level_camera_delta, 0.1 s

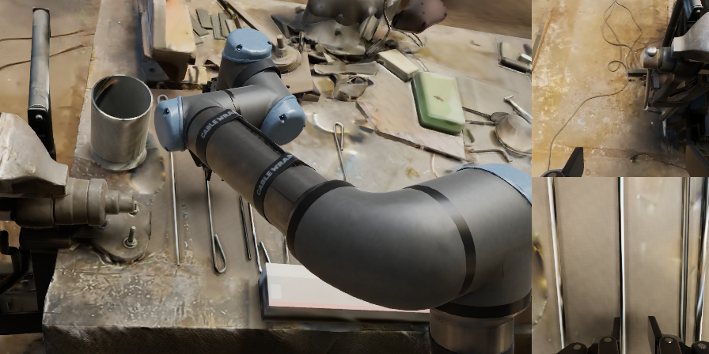R 92 833 752, 0 100 0, 99 0 14, 27. L -437 499 292, -12 87 47, 98 2 21, 88. Camera 881, 17 73 67, 97 -23 0

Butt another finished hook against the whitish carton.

R498501498500500500499
